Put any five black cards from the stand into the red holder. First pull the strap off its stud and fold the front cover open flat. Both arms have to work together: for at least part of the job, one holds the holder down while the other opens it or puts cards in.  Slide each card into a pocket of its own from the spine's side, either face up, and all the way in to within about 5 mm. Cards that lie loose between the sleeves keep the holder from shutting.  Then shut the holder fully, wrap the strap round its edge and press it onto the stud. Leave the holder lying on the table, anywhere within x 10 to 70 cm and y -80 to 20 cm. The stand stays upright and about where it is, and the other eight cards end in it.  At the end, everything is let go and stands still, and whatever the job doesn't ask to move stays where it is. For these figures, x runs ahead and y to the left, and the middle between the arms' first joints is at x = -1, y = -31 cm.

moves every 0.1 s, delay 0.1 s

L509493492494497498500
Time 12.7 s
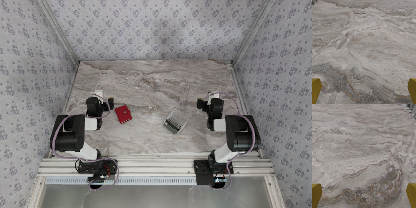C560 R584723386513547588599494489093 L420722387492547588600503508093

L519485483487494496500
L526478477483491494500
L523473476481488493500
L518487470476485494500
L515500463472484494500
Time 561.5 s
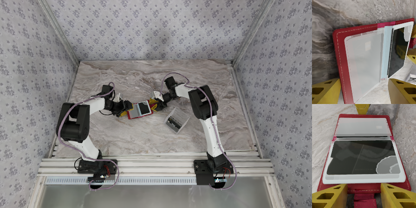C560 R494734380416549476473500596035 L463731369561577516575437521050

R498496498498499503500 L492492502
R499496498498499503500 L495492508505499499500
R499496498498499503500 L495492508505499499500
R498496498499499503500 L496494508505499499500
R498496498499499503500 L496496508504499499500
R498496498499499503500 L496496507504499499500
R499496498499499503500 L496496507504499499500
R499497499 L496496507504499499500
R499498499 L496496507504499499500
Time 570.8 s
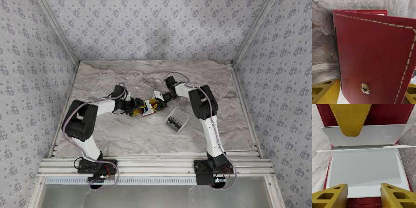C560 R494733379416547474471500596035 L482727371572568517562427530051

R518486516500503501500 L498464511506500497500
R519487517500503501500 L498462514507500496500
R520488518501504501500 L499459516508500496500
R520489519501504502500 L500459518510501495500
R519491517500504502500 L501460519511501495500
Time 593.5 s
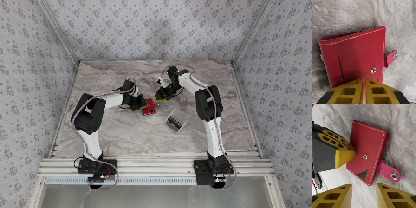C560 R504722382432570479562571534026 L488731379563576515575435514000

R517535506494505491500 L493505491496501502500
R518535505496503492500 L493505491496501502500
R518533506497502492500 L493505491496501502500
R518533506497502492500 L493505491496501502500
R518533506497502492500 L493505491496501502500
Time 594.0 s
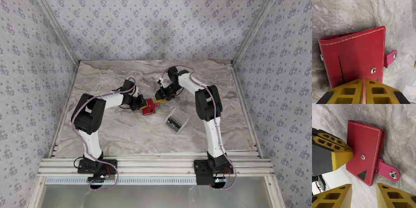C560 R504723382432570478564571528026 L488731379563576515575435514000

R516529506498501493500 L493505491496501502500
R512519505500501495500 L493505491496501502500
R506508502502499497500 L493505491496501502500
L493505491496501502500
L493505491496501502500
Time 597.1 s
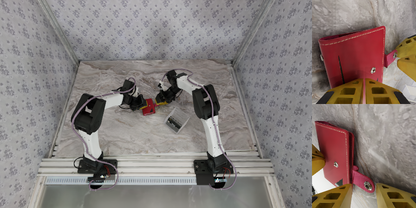C560 R506733383438576478571566526025 L488731379563576515575435514000

R486478497 L493505491496501502500
R487480498500500503500 L493505491496501502500
R490480499499501503500 L493505491496501502500
R492480501500501503500 L493505491496501502500
R492480501500501503500 L493505491496501502500
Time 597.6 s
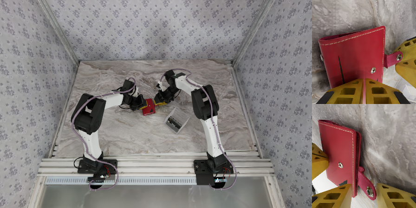C560 R504732382439576478571565526025 L488731379563576515575435514000

R493483501500501503500 L493505491496501502500
R495486500 L493505491496501502500
R497490500 L493505491496501502500
R499494500 L493505491496501502500
R500498500 L493505491496501502500
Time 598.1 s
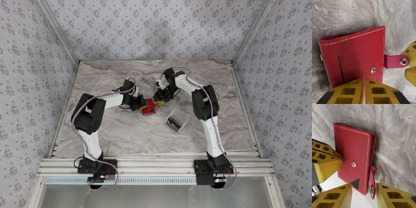C560 R502728382437574478570567525025 L488731379563576515575435514000

L493505491496501502500
L493505491496501502500
L493505491496501503500
R497498499 L493505491496501502500
R493494498 L493505491496501502500
R488492497 L493505491496501502500
R484491496 L493505491496501502500
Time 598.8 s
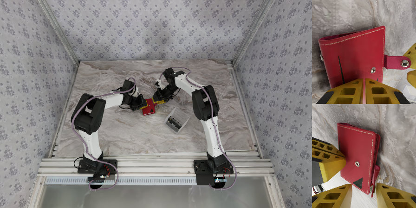C560 R500727382436574478570567525025 L488731379563576515575435514000

R489494498 L493505491496501502500
R490497499 L493505491496501502500
R492500501 L493505491496501502500
R492501502 L493505491496501502500
R490503502502500500495 L493505491496501502500
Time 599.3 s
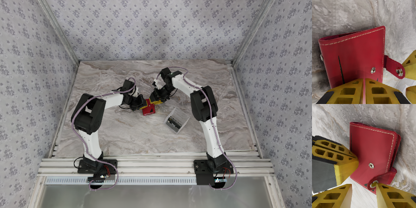C560 R497725380437574477570568524025 L488731379563576515575435514000

R490506502502500500495 L493505491496501502500
R491506503 L493505491496501502500
R490508502502499500495 L493505491496501502500
R489510502503499501495 L493505491496501502500
R490510503 L493505491496501502500
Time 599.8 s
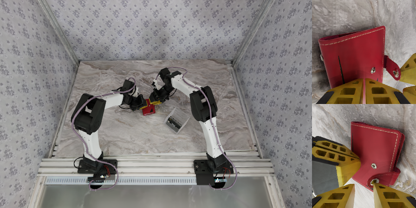C560 R496725380437574477570567523017 L488731379563576515575435513000

R491510503 L493505491496501502500
R493510503 L493505491496501502500
R494510503 L493505491496501502500
R494510503 L493505491496501502500
R494510503 L493505491496501502500
R495510503 L493505491496501502500
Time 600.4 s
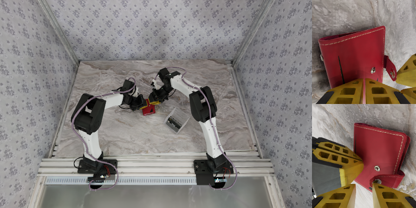C560 R494725380436574478569567525017 L488731379563576515575435513000

R498511502 L493505491496501502500
R501511501 L493505491496501502500
R503511500498501498500 L493505491496501502500
R504512499497501497500 L493505491496501502500
R504512498497501497500 L493505491496501502500
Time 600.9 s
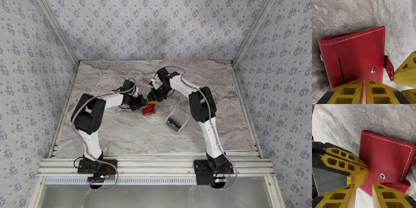C560 R492724381435573480568568527017 L488731379563576515575435513000

R504511498497500497500 L493505491496501502500
R505511498497500497500 L493505491496501502500
R505510498498501497500 L493505491496501502500
R505510498498501496500 L493505491496501502500
R505509499498501496500 L493505491496501503500
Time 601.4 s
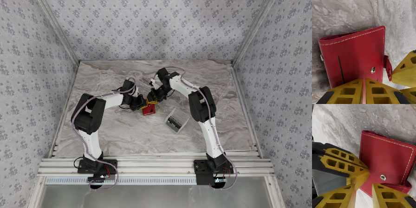C560 R492725381434572479567569527016 L488731379563576515575435513000

R505509498498500496495 L493505491496500503500
R504507499498500497495 L493505492496500503500
R504507499499501497495 L493505492496500503500
R501497500500500500495 L493505492496500503500
R496491500502500502495 L493505492496500503500
R494493500502500502495 L493505491496500503500
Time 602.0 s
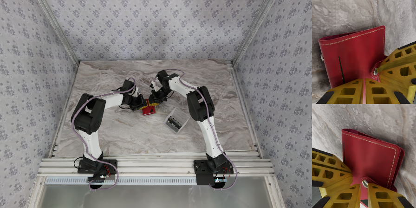C560 R493731381438575478571566525005 L488731379563576515575435513000

R492494499501500503500 L493505492496500503500
R490495500501499504500 L493505492496500503500
R490498499501499503500 L493505492496500503500
R490500498501499503500 L493505492496500503500
R490502499501499503500 L493505492496500503500
R490505499502499503500 L493505492496500503500
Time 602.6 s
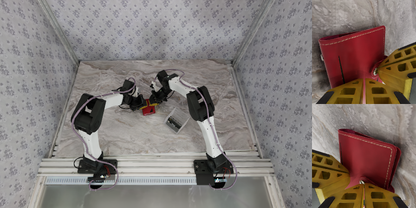C560 R494731381438576478572565524000 L488731379563576515575435513000

R490506499502499503500 L493505492496500503500
R490507499502498504500 L493505492496500503500
R490507498502498503500 L493505492496500503500
R490507498502498503500 L493505492496500503500
R490507498502498503500 L493505492496500503500
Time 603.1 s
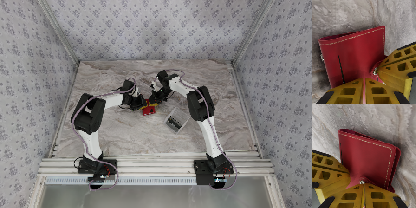C560 R494731381437575478571566523000 L488731379563576515575435513000

R490507499502498502500 L493505492496500503500
R490507498502498502500 L493505492496500503500
R490507498502498502500 L493505492496500503500
R490507498502498502500 L493505492496500503500
R490507498502498502500 L493505492496500503500
R490507498502498502500 L493505492496500503500
R490507498502498502500 L493505492496500503500
R490507498502498502500 L493505492496500502500
R490507498502498502500 L493505492496500503500
R490507498502498502500 L493505492496500503500
R491509499502498502500 L493505491496500503500
R493511499502498502500 L493505492496500502500
R492513499502498502500 L493505492496500503500
R492515499502498502500 L493505492496500503500
R492515499502498502500 L493505492496500503500
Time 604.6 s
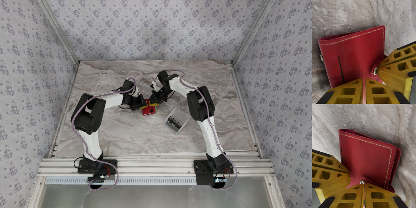C560 R494731381437574477570567522000 L488731379563576515575435513000

R492515499503498501500 L493505492496500503500
R492514499503498501500 L493505492496500502500
R492514499503498501500 L493505492496500502500
R492514499503498500500 L493505492496500503500
R492514499503498500500 L493505492496500503500
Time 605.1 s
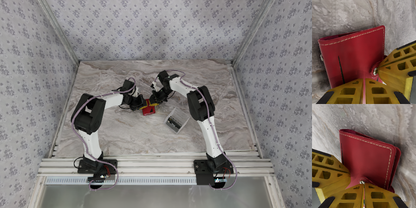C560 R494731381435573477570568522000 L488731379563576515575435512000

R492514499503498500500 L493505492496500502500
R492514499503498500500 L493505492496500502500
R492514499503498500500 L493505492496500503500
R492514499503498500500 L493505492496500503500
R492514499503498500500 L493505492496500502500
R492514499503498500500 L493505492496500502500
R492514499503498500500 L493505492496500502500
R495506499503498500500 L495504494496500503500
R498498500503498500500 L497504496496500502500
R498492500503498500500 L499504497496499502500
R499486500503498500500 L501503499496499502500
R503475502504498500512 L501498499496499502500
R507465504504498500512 L501493499496499502500
R515457506504498500520 L499488499496499502500
R521452509504498501512 L498484500497500501500
R525448513505498504516 L496481500498499500500
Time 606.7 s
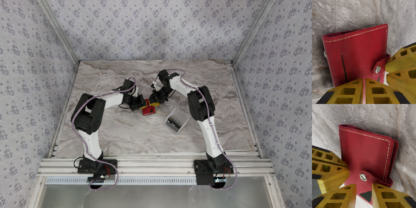C560 R497729380440576475573565521022 L487731378561578513577438515000

R524448514506498505510 L496480501
R517453510506498506505 L496479502
R512455507506497506509 L496479504502499498500
R509457507506497507509 L497479505503499498500
R507457508507497507505 L498479506504499497500
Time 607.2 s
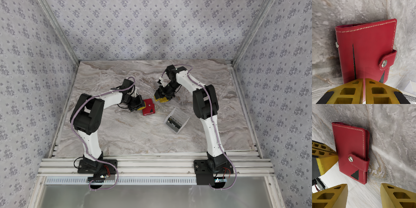C560 R506723384441576475574564520039 L485731376559580510578440518000

R507461508507498507500 L498479507505499497500
R506463507506498507500 L499479507505499496500
R503464506506498507500 L499479507505499496500
R500465506507498507500 L498480508506499496500
R498468505506498507500 L496480508506499496500
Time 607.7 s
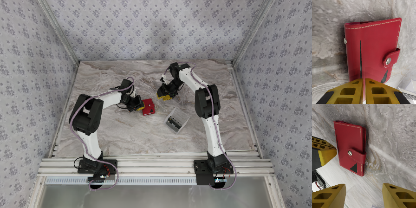C560 R510721385441576475574564521039 L483731376558581510578441520000

R496469504506498507500 L495481508506499496500
R496469505506498507500 L498481509506500496500
R496470506506499507500 L501481510506500496500
R495470506506499507500 L504479511507500496500
R496474504505499507500 L510474516510501493500
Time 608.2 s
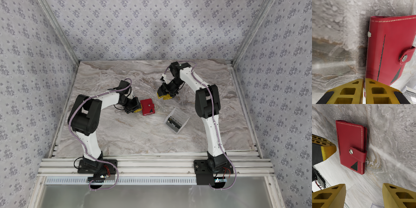C560 R510719386440576476573564523039 L479733373555583507580445525000

R496477502504499506500 L512472519511502492500
R496480500503499505500 L513471519512502492500
R497482500503500504500 L513471519512502492500
R498486500503500503500 L513472519511502492500
R499491500 L511476517510502493500
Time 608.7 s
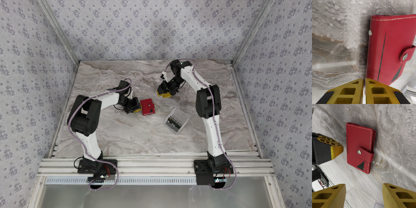C560 R509715387437574477570567525039 L479731374556582509579444523000

L508483513507501495500
R500505500 L505492508504501497500
R500506500 L502497503
R500506500
R500506500
